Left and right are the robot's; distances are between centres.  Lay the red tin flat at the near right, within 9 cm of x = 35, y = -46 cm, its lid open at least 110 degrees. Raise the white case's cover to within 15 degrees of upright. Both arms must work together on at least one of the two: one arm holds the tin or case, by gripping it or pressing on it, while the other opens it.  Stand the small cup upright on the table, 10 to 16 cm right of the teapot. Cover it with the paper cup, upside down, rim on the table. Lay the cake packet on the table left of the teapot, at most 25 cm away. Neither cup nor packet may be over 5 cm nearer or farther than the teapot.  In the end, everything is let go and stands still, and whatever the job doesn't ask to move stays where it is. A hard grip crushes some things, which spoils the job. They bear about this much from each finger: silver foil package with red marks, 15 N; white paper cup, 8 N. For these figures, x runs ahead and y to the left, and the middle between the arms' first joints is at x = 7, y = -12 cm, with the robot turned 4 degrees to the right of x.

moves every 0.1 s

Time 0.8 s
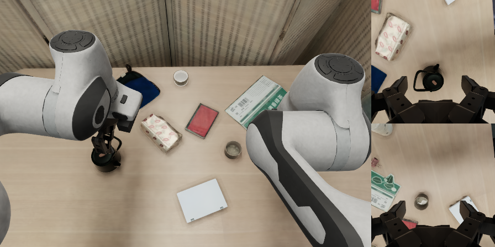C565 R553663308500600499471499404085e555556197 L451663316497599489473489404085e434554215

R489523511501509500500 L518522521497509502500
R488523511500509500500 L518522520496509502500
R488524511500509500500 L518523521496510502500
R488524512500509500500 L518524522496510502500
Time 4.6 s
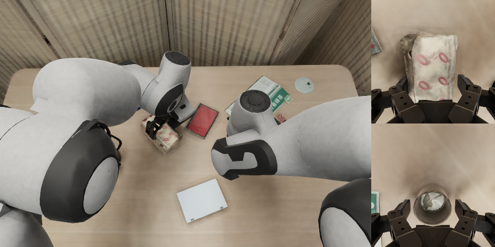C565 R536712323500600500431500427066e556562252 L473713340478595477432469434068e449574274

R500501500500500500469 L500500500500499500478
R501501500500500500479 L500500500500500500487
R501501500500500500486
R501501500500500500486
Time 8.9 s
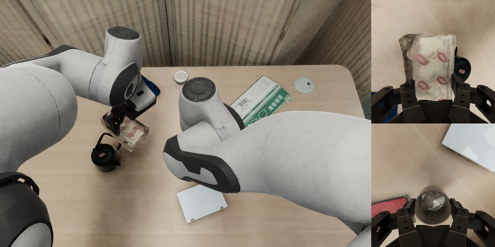C565 R502696321500600500431500427054e548558243 L445685332481595474439468428051e438559251

R472500499 L463501488501497500500
R481500498 L474501492
R486500500 L478500492501498500500
R483500500 L475500491500497501500
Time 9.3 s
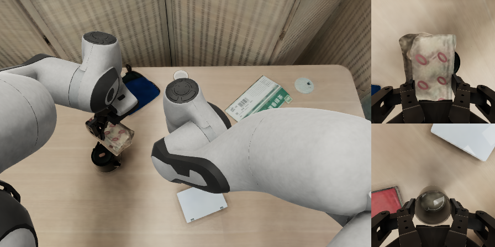C565 R494696321500600500431500427054e547560246 L434685329482595474442468425051e436558247

R473500499 L463500488500496501500
R481500498 L474500492
R485500500 L479500493501499500500
R482500500 L475501491501498500500
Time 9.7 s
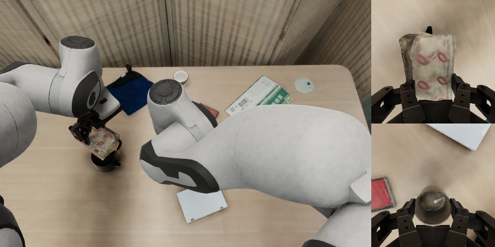C565 R485696320500600500431500427054e544561248 L423685326483595473445468423051e433557245

R472500499 L463501488501497500500
R481500499 L474500492
R485500500 L480500493500499501500
R483500501 L476500492500498501500
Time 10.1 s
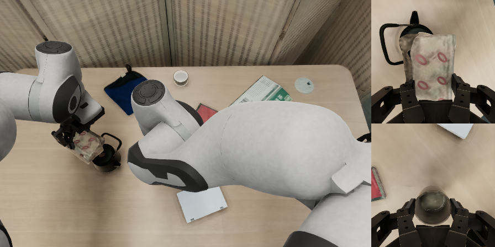C565 R476696320500600499431499427054e542563251 L411685322484595472448468421051e431556243

R473500499 L462501488500496500500
R481500499 L474500492
R486502500 L479500493501499501500
R485504500 L477501492501498501500
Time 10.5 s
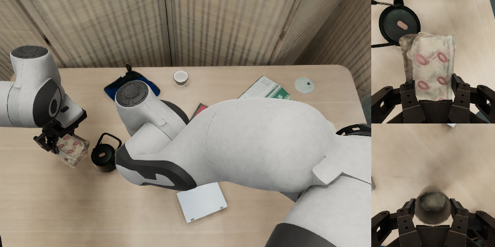C565 R468696319500600499431499427054e539565254 L400686319485595472451468419051e429556242

R478506499 L463502488501496501500
R486504500 L475501492
R493512502 L485511495
R494521502 L486522496500499500500
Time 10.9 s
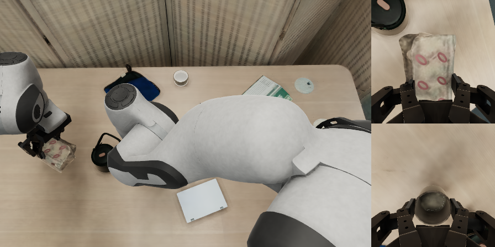C565 R463699319500600499431499427054e536568257 L390688316486595472454468417051e427557243

R492521500 L482522494
R495514501 L489525498
R501507503 L501527502
R501511502 L502538501
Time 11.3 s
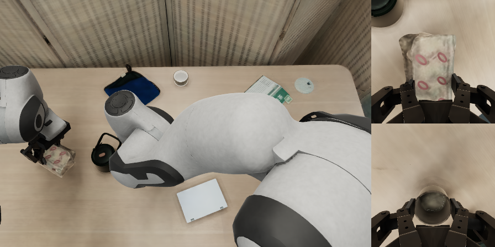C565 R461706319500600499431499427054e534571261 L387700315487595471454468417051e425559251

R500511500 L498527499
R500509501 L498517500
R500508502 L499515501
R500509501 L499519500
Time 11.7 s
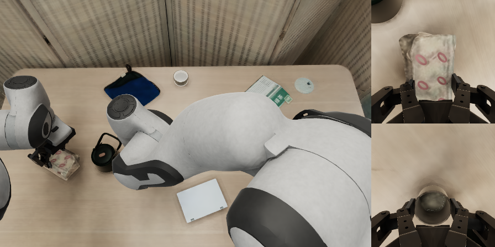C565 R461710319500600499431499427054e533573263 L387709315487595471454468417051e423562258

R500509501 L499518500
R500504501 L499506501
R500502501 L499502501
R500502501 L499502500
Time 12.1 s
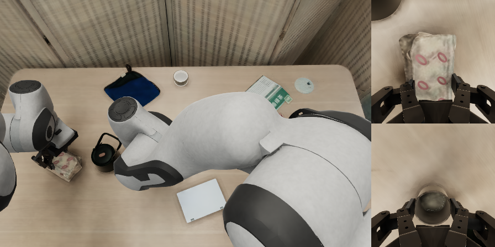C565 R461711319500600499431499427054e532574264 L386712315487595471454469417051e423564261

R500502501 L499502500
R500501501501500500531 L499501500500500501534
R500500501501500500531 L499500500500500501534
R500500501500500500531 L500500500500500500531
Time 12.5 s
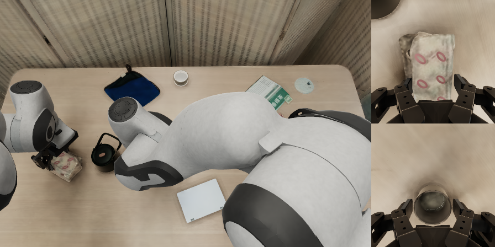C565 R461712319500600499431499427069e532574264 L386712315486595471455468417066e423564261

R501501501500500500521 L500501500500500500522
R500500500500500500512 L501501500500500500514
L501501500500500500506
hold
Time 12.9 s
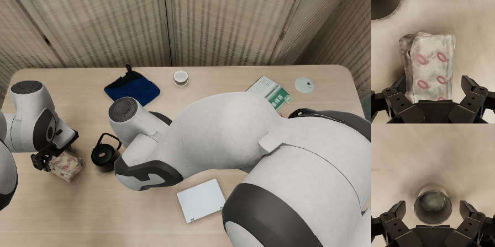C565 R461712319500600499431500427085e532573263 L386712315486595471455468417084e423564260

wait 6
R500480500 L503481505
R500460500 L505462511
R501466499 L505466508
R502490497 L502487501
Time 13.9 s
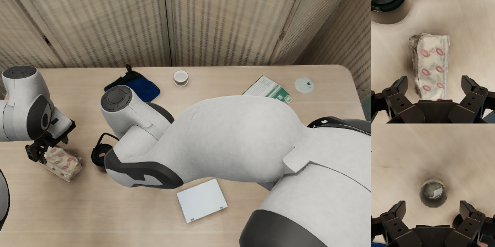C565 R461700319500600500431500427085e535568258 L388701318486595472455468417084e425561254

R501511498 L499507497
R500506502 L499504500
R500497502 L499496501
R501498500 L500498499
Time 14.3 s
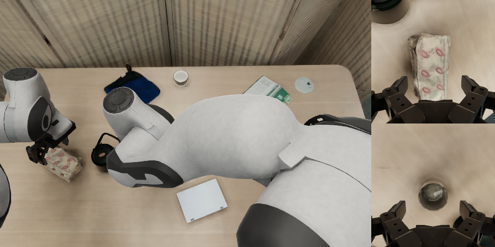C565 R461701319500600499431499427085e535569259 L388702318486595472455468417084e425561255

hold
hold
hold
hold
